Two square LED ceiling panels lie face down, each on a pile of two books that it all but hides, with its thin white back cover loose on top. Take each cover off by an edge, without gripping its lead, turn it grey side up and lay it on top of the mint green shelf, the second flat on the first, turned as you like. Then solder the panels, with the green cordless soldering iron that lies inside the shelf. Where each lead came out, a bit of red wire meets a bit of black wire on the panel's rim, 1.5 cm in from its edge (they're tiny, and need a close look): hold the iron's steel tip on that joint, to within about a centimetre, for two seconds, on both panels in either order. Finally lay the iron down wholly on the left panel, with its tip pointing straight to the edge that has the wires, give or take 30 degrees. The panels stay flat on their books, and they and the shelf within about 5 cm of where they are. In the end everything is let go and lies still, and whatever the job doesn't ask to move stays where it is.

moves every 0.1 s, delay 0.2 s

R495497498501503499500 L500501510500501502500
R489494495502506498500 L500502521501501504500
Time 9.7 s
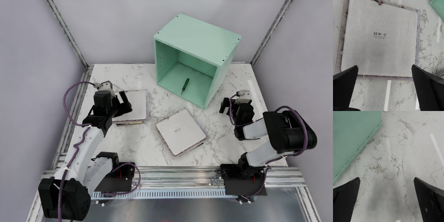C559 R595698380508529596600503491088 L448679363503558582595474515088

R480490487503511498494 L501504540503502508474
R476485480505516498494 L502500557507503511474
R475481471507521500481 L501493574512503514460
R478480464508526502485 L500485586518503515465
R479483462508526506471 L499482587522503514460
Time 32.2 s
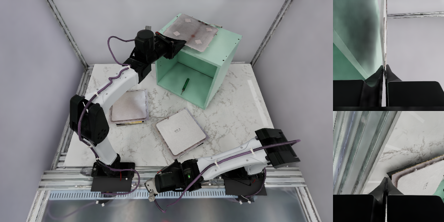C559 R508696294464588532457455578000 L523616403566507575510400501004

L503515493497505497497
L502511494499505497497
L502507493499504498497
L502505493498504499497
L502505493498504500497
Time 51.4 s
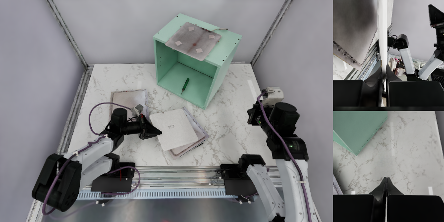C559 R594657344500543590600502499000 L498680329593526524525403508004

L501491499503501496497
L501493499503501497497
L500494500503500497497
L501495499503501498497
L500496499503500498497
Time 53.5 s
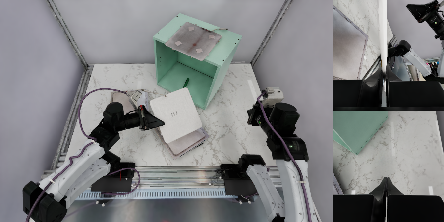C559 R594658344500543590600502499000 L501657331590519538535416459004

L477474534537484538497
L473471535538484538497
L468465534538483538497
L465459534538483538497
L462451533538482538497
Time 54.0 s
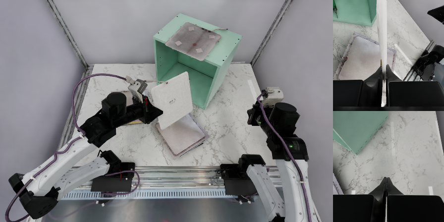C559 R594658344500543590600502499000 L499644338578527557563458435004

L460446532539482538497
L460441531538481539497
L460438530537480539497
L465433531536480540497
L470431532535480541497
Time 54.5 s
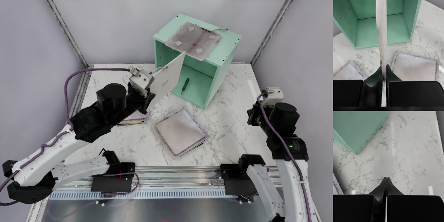C559 R594658344500543590600502499000 L492625346560522577576515437004

L483434535532481542497
L495437538530482542497
L513445544527486540497
L526452549525489538497
L537467554523494536497
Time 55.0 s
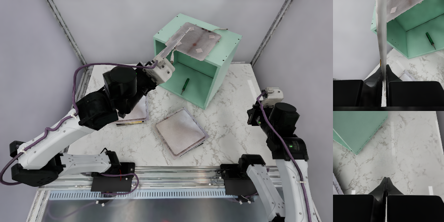C559 R594658344500544590600502499000 L492605357541513590563568462004

L540475557521497533497
L538487558520500530497
L540494556518504528497
L534502548516508524497
L528504541514509522497
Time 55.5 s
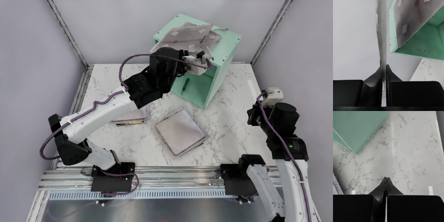C559 R594658344500544590600502499000 L511605379534512593524595479004

L517502529513509516497
L510503519511507513497
L505508511508505508497
L502513507506502504497
L499512506505500501497
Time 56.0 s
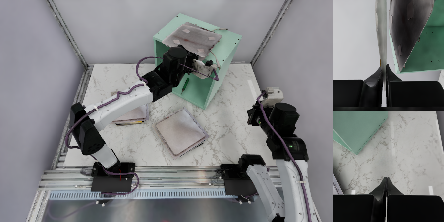C559 R594658344500544590600502499000 L521613391543512590497599488004

L496510506504498500497
L494501506504497499497
L493499505503497500497
L493498505502497500497
L493497505501497500497
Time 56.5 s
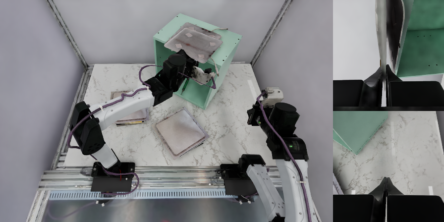C559 R594658344500544590600502499000 L523619391545510589494599491004

L493497505
L493497505
L494497504
L495497503
L497497502
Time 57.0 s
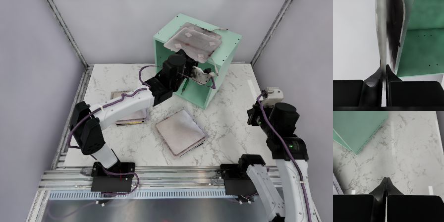C559 R594658344500544590600502499000 L522619392544510589494599492004

L498497501
L499497501
L499497501
L499497501
L499497501
L499498500
L500498500
L500498500
L500498500
L501498500
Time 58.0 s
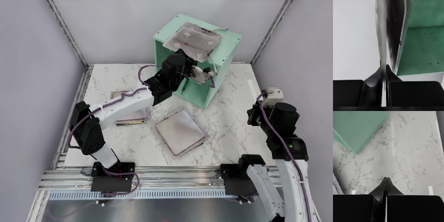C559 R594658344500544590600502499000 L521619392543510590494599492004

L501498500
hold
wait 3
L500502500500501500514
L500504500500500500511
L500506500500500500523
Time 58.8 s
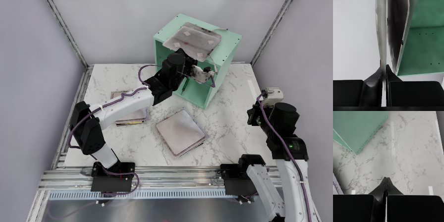C559 R594658344500544590600502499000 L521618393543509590495600492004

L500508500500501501513
L500512500500500501523
L500515500499500502515
L497517495498500502512
L494519490498500503500
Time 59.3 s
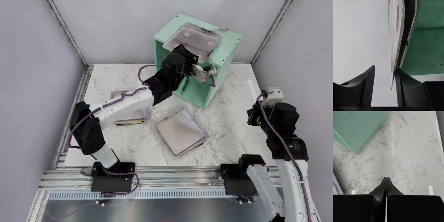C559 R594658344500544590600502499000 L521617393543507590497600494036

L488519478498501503500
L482512467498501502500
L481503465495500497500
L484498470492498491500
L487507480482497485500
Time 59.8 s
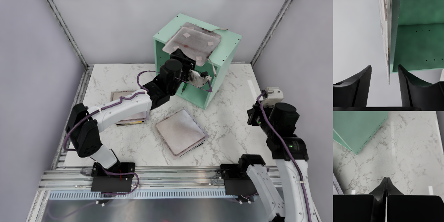C559 R594658344500544590600502499000 L518621389543508590495600493043

L490521487473497482500
L492526491466497477511
L492526490463497472511
L495534492461495469518
L501542492460494468511
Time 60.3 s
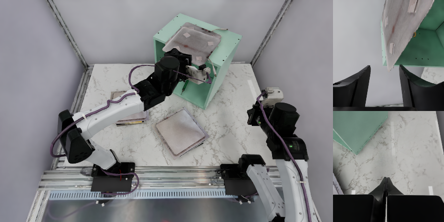C559 R594658344500544590600502499000 L515616383542513590519596478050

L509547493460492468518
L515549495461491467511
L515547496460490467518
L513542495460491466512
L509534494462492468508
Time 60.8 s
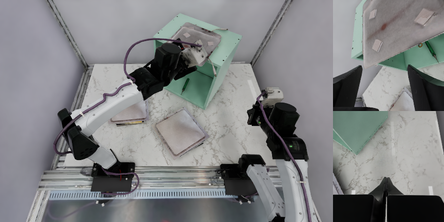C559 R594658344500544590600502499000 L516620384542526587558565452076

L508530491463494469500
L508529489467496474500
L510530489471498477500
L515531497477500486500
L519528506483501492500
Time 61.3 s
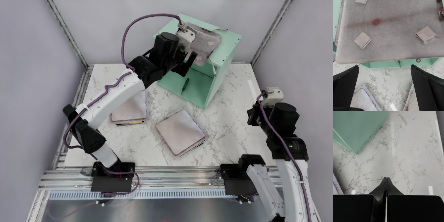C559 R594658344500544590600502499000 L518623386546536581581519445085

L521524514488501498500
L520521517490501500500
L518517518492502501500
L516515518493502501500
L513516513493502502500
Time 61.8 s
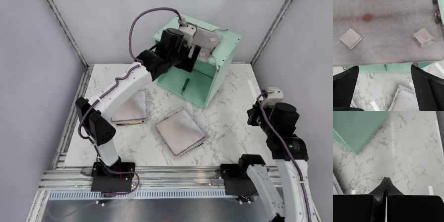C559 R594658344500544590600502499000 L526627393550540577583504445085

L510517509493502502500
L506517502493502502500
L503515501495501502500
L502515501495500501500
L502514501496500501500
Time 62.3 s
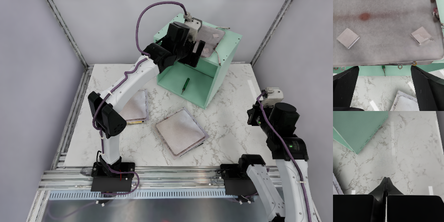C559 R594658344500544590600502499000 L530627398550542576583503444085

L502514501496501501500
L502515501496501501500
L502514501496500501500
L503511500497501501500
L502506498
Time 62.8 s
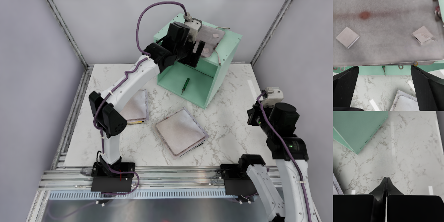C559 R594658344500544590600502499000 L530629398550543575583502444085

L500499496
L499497496
L499497496
L498497496
L498497496
L499497496
L498497497
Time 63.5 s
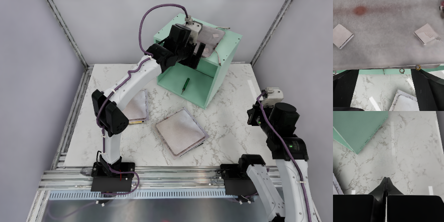C559 R594658344500544590600502499000 L531632399550546574582501443085

L498496497
L498496497
L498495498
L498496499
hold
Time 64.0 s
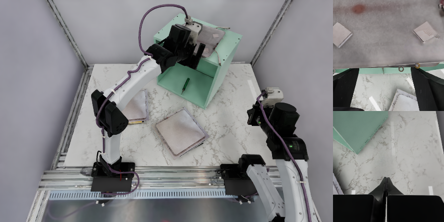C559 R594658344500544590600502499000 L530632398550546573582501443085

hold
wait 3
R491506501498500504500 L494502491
R483513501495500509500 L488502482
R469519500493500513514 L480501473499505499494
R462524500492502516507 L475493471501511497494
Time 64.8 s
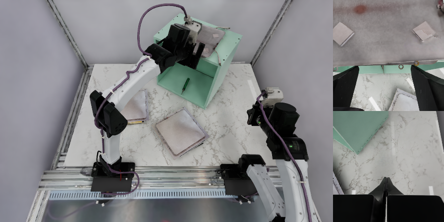C559 R593658344498544590600504500000 L529632397550547573582501443085

R460531499490504511511 L469496467502518496481
R464534499489507506500 L464505466502523497485
R471533503490509496512 L465524460501527500477
R476531508491510488508 L472537455499530503486
R475522520494510480512 L479548449498531504480
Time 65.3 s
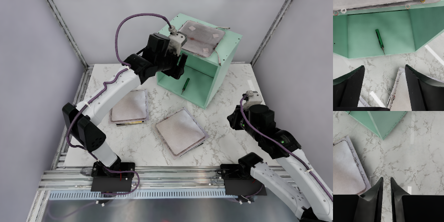C559 R574669342483555582598516509012 L514635383558549565575499433064

R472513531496510476507 L481552448498531505489
R463497550501510478511 L479552446498529504490
R454485565506510482507 L477548445499528503500
R452484574509510488509 L474546443500526502500
R453486577511510493505 L472546440500525502500
